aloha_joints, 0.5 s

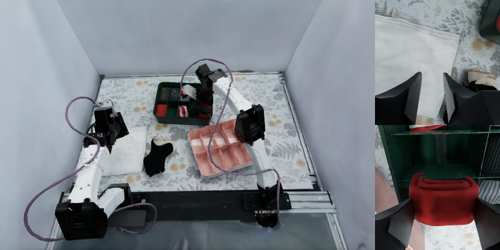R joints 28 140 136 -71 -15 -57, 448 -50 99, 9 34 -94, 100 -7 7, 76. L joints 2 57 47 -34 -6 -16, 280 328 173, 71 13 -69, 30 -95 12, 33. Camera -174 8 967, 51 3 -86, 0 -100 -3
[0.040, 0.990, 0.818, -0.593, -0.098, -0.271, 0.37, 0.492, 2.440, 2.367, -1.241, -0.270, -0.992, 0.86]

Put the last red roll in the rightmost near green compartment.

[0.040, 0.990, 0.818, -0.593, -0.098, -0.271, 0.36, 0.475, 2.498, 2.343, -1.216, -0.318, -0.997, 0.74]
